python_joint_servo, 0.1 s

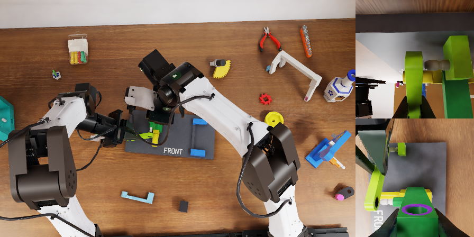R joints 40 123 109 -61 -13 -42, 351 83 125, 5 33 -94, 99 -14 0, 28. L joints 2 113 68 -56 49 -73, 309 137 64, -10 -77 -63, 99 -14 2, 9. Camera 33 35 906, 36 -2 -93, -4 -100 1
right.servo_j([0.690, 2.152, 1.906, -1.066, -0.223, -0.727])
right.gripper.move(0.028)
left.servo_j([0.038, 1.969, 1.185, -0.969, 0.854, -1.277])
left.gripper.move(0.009)

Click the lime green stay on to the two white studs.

right.gripper.move(0.014)
left.servo_j([0.030, 1.980, 1.199, -0.977, 0.852, -1.284])
left.gripper.move(0.000)
